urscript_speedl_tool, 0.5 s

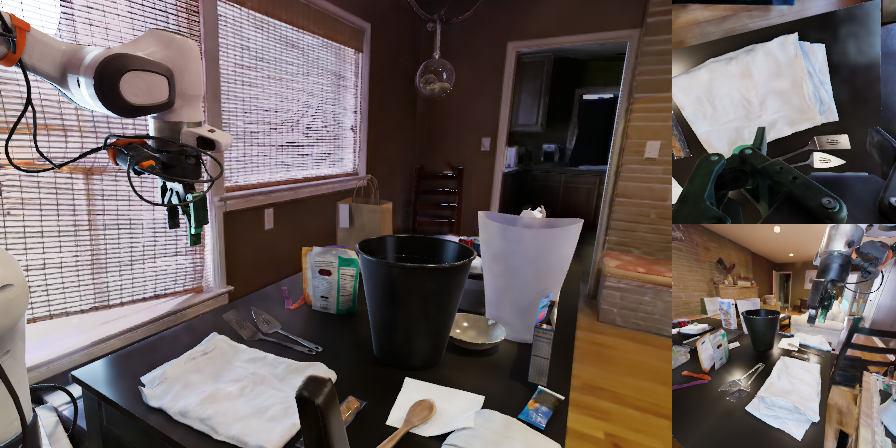R -282 184 724, -7 98 16, -69 -16 70, 89. Camera 521, 0 21 98, 100 -2 0

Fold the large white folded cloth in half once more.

speedl(in_tool([-0.050, -0.094, 0.057, 0.06, 0.04, -0.16]), a=5)
rq_move(0)
